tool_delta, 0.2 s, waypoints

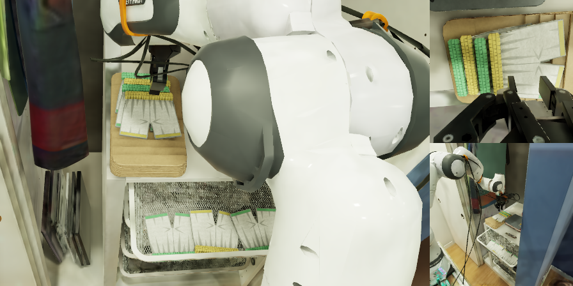R 29 760 668, -2 100 1, 5 1 -100, 33. Camera 885, 17 81 57, 98 -20 0

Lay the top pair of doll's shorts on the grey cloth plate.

R495453528498502492501
